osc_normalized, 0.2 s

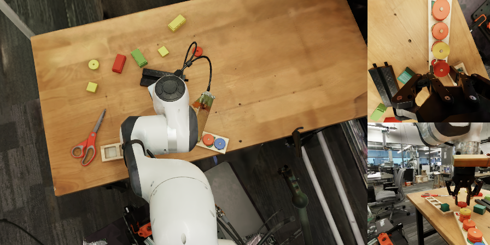R 373 -126 67, 0 0 -100, -72 70 0, 37. Camera 119 -40 1118, 23 -11 -97, -44 -90 0

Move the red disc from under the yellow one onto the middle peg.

[0.000, 0.001, 0.081, 0.000, 0.000, 0.000, 0.98]
